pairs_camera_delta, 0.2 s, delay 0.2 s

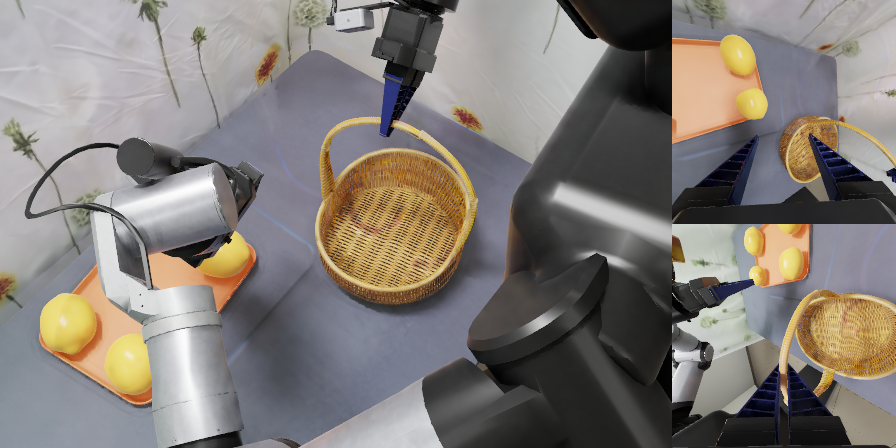R 64 -124 908, -33 90 27, 40 -12 91, 11. L -135 -14 921, 6 -5 100, 58 -81 -7, 75. Camera 968, 0 -54 -84

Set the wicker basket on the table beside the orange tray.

R: position x=-1 y=-13 z=-24 rotation rx=+0.0 ry=+0.1 rz=-0.1 grip=-11 | L: position x=+28 y=-20 z=-71 rotation rx=+12.7 ry=+4.7 rz=-3.4 grip=-15
